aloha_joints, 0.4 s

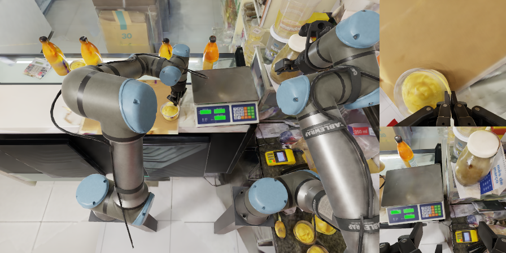R joints -74 -53 -111 -78 82 14, 371 -376 424, 50 -2 -87, -1 -100 2, 88. L joints -105 -113 -100 -68 94 -67, 494 50 60, -15 12 -98, 77 -61 -19, 4. Camera -170 -32 956, 51 1 -86, 2 -100 1
[-1.834, -1.980, -1.744, -1.189, 1.632, -1.178, 0.05, -1.288, -0.932, -1.940, -1.360, 1.437, 0.246, 1.00]

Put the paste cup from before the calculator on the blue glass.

[-1.829, -1.969, -1.724, -1.222, 1.636, -1.168, 0.00, -1.288, -0.932, -1.940, -1.360, 1.437, 0.246, 1.00]
